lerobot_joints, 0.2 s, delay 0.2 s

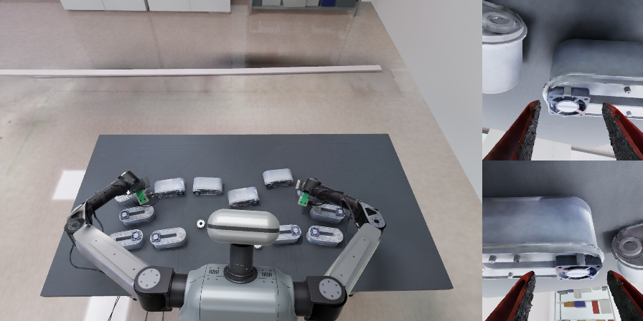R joints 23 136 -80 -46 -72 -97, 563 -313 92, 49 -12 -86, 27 96 2, 57. L joints -25 118 -88 31 62 110, 506 514 92, 35 17 -92, -50 86 -3, 57. Camera -129 7 1303, 57 1 -82, 5 -100 2
{"right_j1.pos": 23.3, "right_j2.pos": 135.6, "right_j3.pos": -79.6, "right_j4.pos": -46.3, "right_j5.pos": -71.9, "right_j6.pos": -97.2, "right_grip.pos": 57, "left_j1.pos": -24.9, "left_j2.pos": 117.5, "left_j3.pos": -88.1, "left_j4.pos": 30.8, "left_j5.pos": 62.3, "left_j6.pos": 110.2, "left_grip.pos": 57}

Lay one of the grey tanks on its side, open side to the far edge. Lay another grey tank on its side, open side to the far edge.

{"right_j1.pos": 22.1, "right_j2.pos": 136.5, "right_j3.pos": -80.4, "right_j4.pos": -47.7, "right_j5.pos": -71.8, "right_j6.pos": -96.1, "right_grip.pos": 58, "left_j1.pos": -24.0, "left_j2.pos": 117.9, "left_j3.pos": -88.7, "left_j4.pos": 31.3, "left_j5.pos": 61.6, "left_j6.pos": 110.2, "left_grip.pos": 58}
